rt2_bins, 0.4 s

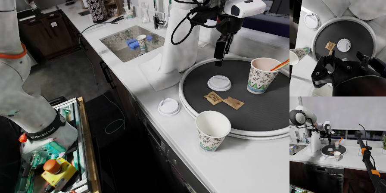R 687 -124 143, 0 0 -100, 85 53 -1, 88. Camera 272 -489 476, 18 71 -68, 90 -39 -17

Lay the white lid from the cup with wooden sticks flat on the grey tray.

0 128 128 127 128 128 128 0
